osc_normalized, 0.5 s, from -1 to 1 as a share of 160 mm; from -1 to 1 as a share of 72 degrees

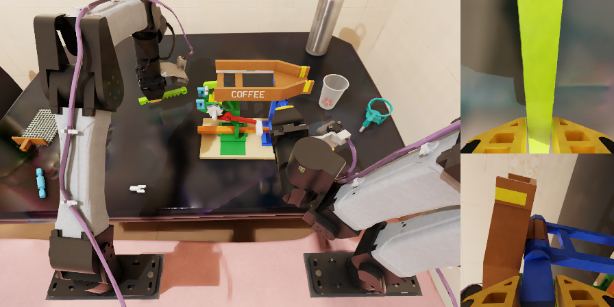R 281 -109 165, 100 0 0, 0 -23 -97, 22. L 466 226 51, -2 13 -99, -94 -35 -3, 14. Camera -81 11 547, 57 -1 -82, -1 -100 0

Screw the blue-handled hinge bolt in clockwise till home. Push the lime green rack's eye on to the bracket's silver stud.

[0.022, -0.002, -0.003, 0.240, 0.001, -0.005, 1.00, -0.005, 0.001, -0.005, 0.002, 0.003, 0.000, 1.00]
